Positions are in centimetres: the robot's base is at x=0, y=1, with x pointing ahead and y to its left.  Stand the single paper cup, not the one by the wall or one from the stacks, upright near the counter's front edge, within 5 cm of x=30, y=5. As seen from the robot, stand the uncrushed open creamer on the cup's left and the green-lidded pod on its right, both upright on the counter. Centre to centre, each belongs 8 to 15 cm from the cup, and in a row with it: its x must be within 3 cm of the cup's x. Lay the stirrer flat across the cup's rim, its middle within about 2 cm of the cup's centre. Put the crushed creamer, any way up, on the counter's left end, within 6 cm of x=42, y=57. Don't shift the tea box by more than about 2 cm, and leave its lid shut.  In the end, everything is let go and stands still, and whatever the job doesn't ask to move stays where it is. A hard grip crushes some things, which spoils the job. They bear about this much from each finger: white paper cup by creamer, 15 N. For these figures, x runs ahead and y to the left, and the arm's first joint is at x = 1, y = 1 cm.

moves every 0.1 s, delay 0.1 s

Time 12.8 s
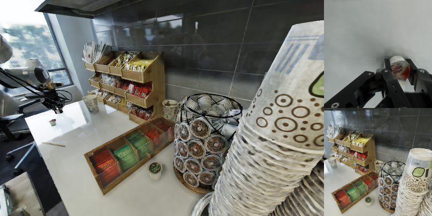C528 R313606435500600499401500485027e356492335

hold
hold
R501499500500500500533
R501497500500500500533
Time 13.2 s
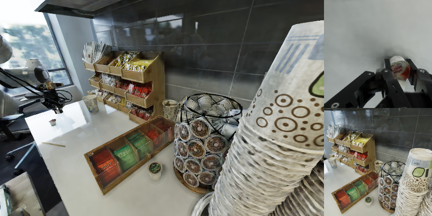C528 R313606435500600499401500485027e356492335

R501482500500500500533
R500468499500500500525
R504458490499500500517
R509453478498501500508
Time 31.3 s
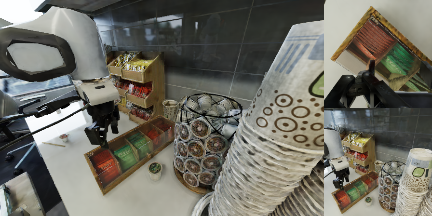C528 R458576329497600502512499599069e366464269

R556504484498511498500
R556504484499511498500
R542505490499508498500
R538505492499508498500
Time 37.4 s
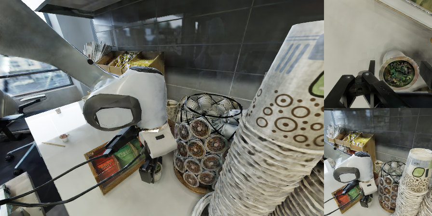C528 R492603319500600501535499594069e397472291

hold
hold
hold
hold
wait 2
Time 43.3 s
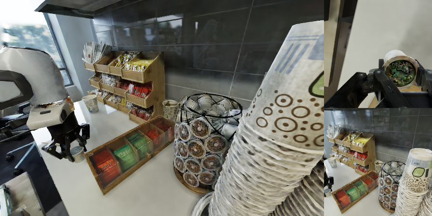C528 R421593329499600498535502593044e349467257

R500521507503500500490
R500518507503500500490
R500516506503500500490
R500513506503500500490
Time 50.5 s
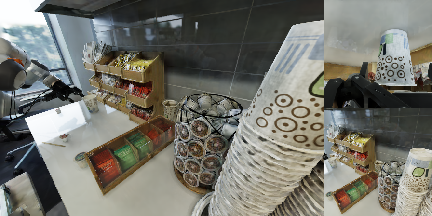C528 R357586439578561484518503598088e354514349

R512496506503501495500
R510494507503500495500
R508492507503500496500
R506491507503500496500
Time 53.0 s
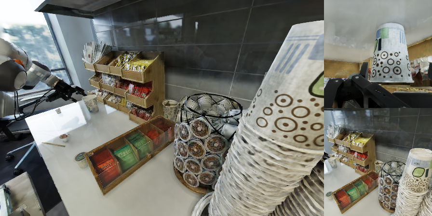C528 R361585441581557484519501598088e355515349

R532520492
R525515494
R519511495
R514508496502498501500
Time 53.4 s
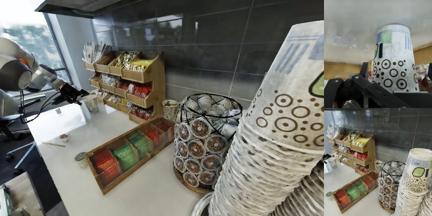C528 R370591439580557482521502598088e359515349

R512508496502498501500
R513509496502498501500
R513510496502498501500
R513509496502498501500
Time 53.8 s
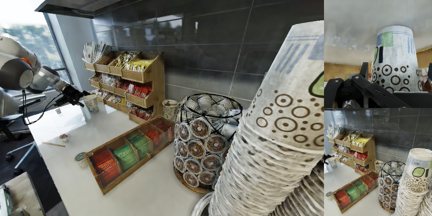C528 R373593439580557482521501598088e361514349

R511508496502498501500
R510507497502497501500
R509506497502497501500
R509505497502497501500
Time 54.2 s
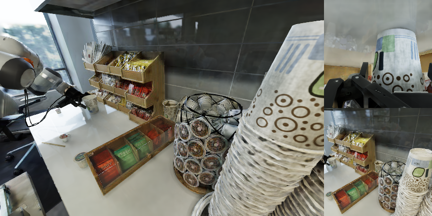C528 R375596438580557482521501598088e363513349

R509504498502498501500
R507503498502498501500
R505502499502498501500
R503501499502498501500
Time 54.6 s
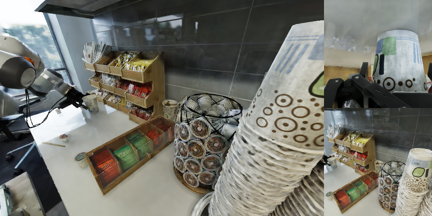C528 R377597438581557482521501598088e364513349

R502500499502498501500
R502500499502498501500
R502500500502498501500
R502500499
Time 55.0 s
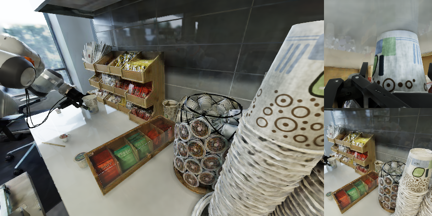C528 R377597438581557483520500598088e365512348

R501500498
R500500498
R499501498
R498501499
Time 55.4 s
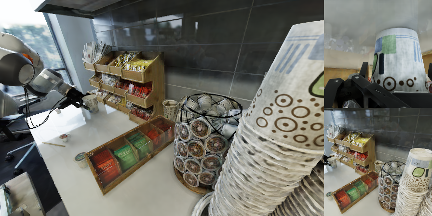C528 R378596438581557485519499598088e365510348

R498501499
hold
hold
hold
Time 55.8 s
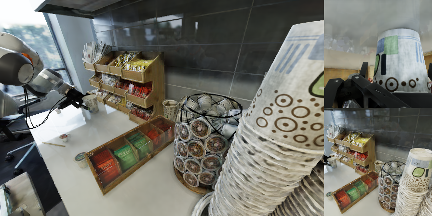C528 R378597437580557485519500598088e365510347

hold
R500500501500500501489
R500500501500500501489
R500500501500500500490
hold
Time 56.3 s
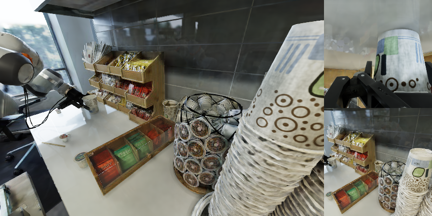C528 R378597437580558485519500598077e365510347

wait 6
R500486501
R500473501
R500460501
R499451499
R499462496
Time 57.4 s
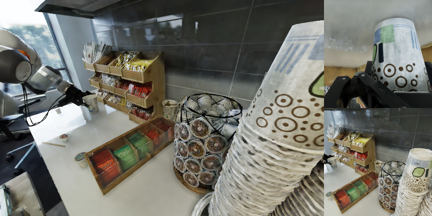C528 R378589439580558486519497598077e365507346

R499475495497500500500
R499489494497500500500
R499497494496500499500
R499499494496500499500
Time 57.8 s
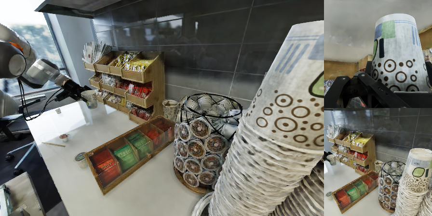C528 R378583439580559487519497598077e365504344

R500499494496500499500
R499500495
R499500497
R499501499
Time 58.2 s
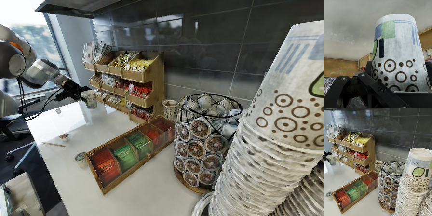C528 R378583437580558485519500598077e365504344

hold
hold
hold
hold
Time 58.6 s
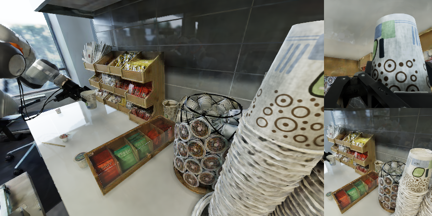C528 R378583437580558485519500598077e365504344

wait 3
R504499487
R508499473
R511498459
R515495450
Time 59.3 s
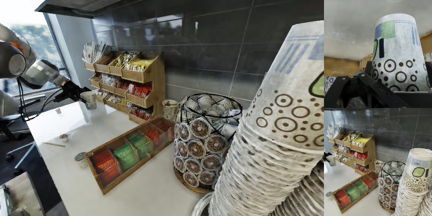C528 R379584433580557482520503598077e366501342

R516493446503499500500
R517492444504499500500
R517493442504499500500
R517494442504498499500
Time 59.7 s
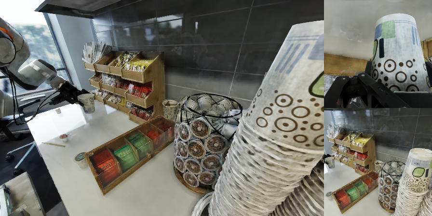C528 R382583420579558481521503598077e370492335

R517495441504498499500
R517496441504498499500
R517495441504499500500
R518495441504499500500
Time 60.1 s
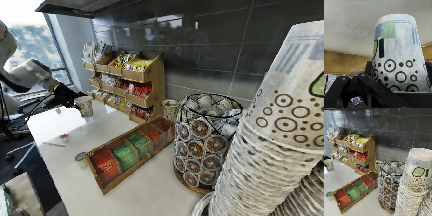C528 R386583408580558482520503598077e371483326

R518494441504499500500
R518495441504499499500
R517495441504499499500
R516495441504499499500
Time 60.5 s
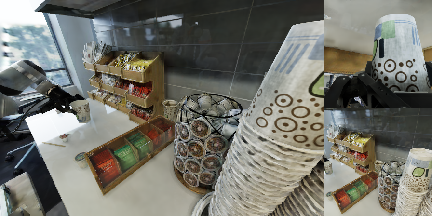C528 R390582392580558482520503598077e369474313

R516495441504499500500
R517495442504499500500
R518494442504499500500
R518494442503499499500
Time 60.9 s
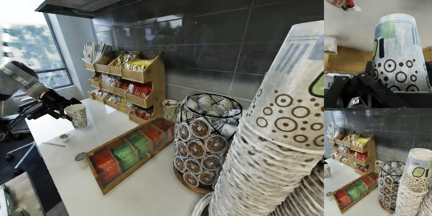C528 R394582378579558482521502598077e364468300

R519494442
R519494442
R520495443
R520495443
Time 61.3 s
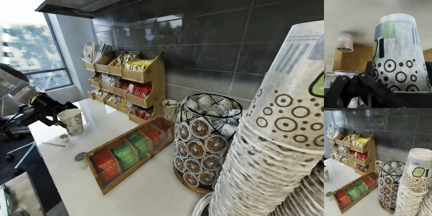C528 R398581364580557481521502598077e358465286

R519498444503498500500
R517502445503498501500
R512502459503498501500
R509512470503498501500
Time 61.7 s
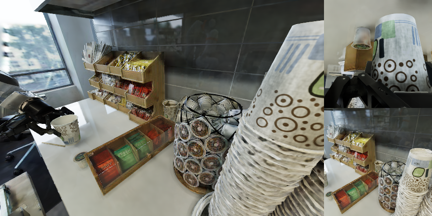C528 R402581350580557481522502598077e352465274

R506520480
R505526485
R505522489
R505519494
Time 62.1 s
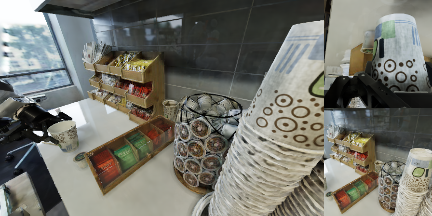C528 R403586346580558483520502598077e351465270

R505518497
R505518498
R504519498
R504519498
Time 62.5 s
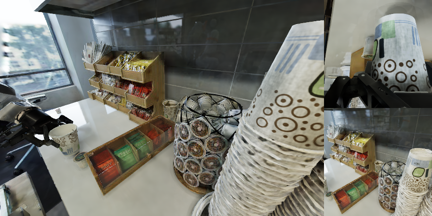C528 R403589345580558483520501598077e352465273

R503518498
R503516498
R503515499
R503515499
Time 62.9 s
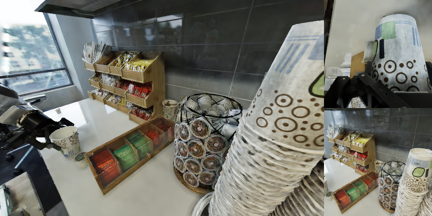C528 R403592345580558482520502598077e353465276

R503514500
R503512500
R503510500
R503508501
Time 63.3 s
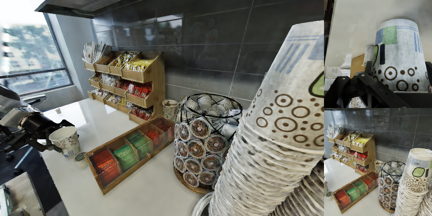C528 R403594344580558482520502598077e354465278

R502507501
R502506500
R501504498
R501502498
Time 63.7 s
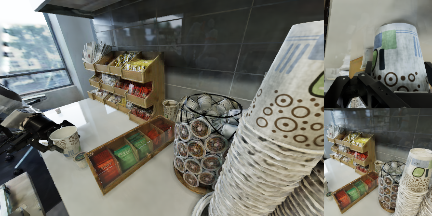C528 R404595345580558484520500598077e354465279

R501501498
R500499498
hold
hold
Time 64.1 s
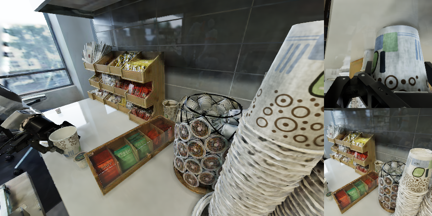C528 R404596345580558484520500598077e354465279

hold
hold
hold
hold
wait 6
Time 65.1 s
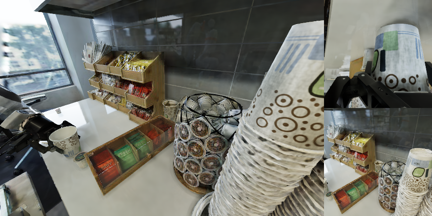C528 R404595345580558484520499598077e354465279

hold
hold
R498500500499500500512
R496499500499500500512
R485490503499501500510
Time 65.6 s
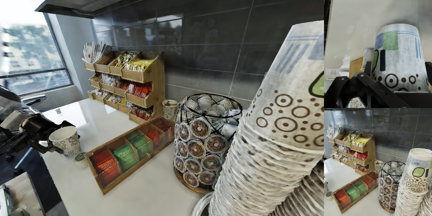C528 R404595345580558484520499598083e354465278

R475482505
R467473508
R464467511
R463471512500500504500
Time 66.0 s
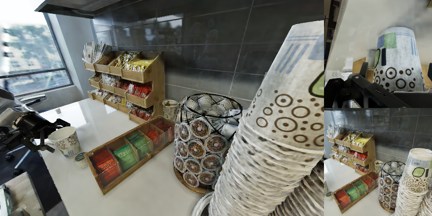C528 R395591346579559484520499598088e352465274

R462477513501500511500
R467487512502500517500
R472495513504500522500
R477502513505500525500
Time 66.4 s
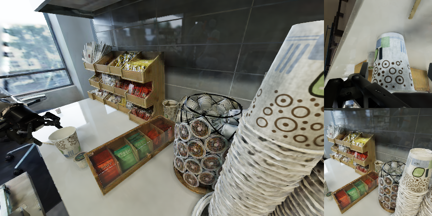C528 R384588349572568486520499598088e350466267

R479506512505500526500
R480509509505500526500
R479511508504500526500
R478512507504500526500
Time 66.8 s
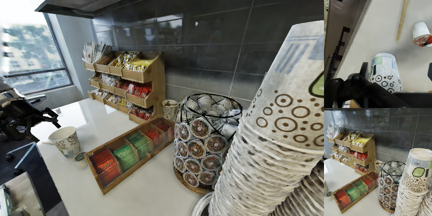C528 R375589354548587491520499598088e352466260

R478512507504500526500
R485509504503500518500
R487509503503500517500
R487509503502500516500
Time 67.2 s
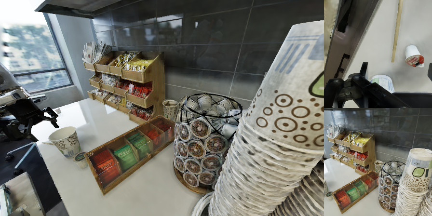C528 R369592357527596496520498598088e355466258

R486509502502500516500
R491507501501500511500
R493507500500501510500
R493507500500501509500
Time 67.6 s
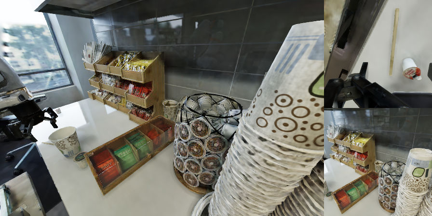C528 R366593358514599499519498598088e358466257

R492507500500501510500
R492508501500501510500
R492508501500500510500
R493508500500500509500
